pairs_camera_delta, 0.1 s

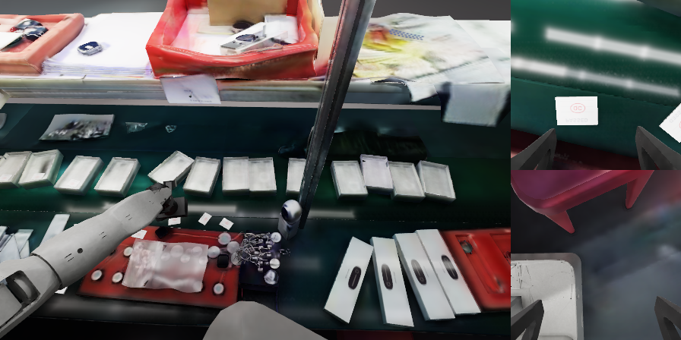R 409 739 765, 13 38 91, 89 35 -27, 89. L -301 167 960, -3 41 91, 99 -12 8, 64. Base. Head 26 52. Camera 912, -1 -62 -78

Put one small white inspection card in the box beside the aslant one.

R: position x=+0 y=+0 z=+0 rotation rx=+0.0 ry=+0.0 rz=+0.1 grip=-1 | L: position x=-1 y=+13 z=+4 rotation rx=-0.9 ry=+0.5 rz=-0.2 grip=+1 | base forward=+0 left=+0 turn_left=+0.0 | head pan=+0.0 tilt=+0.1
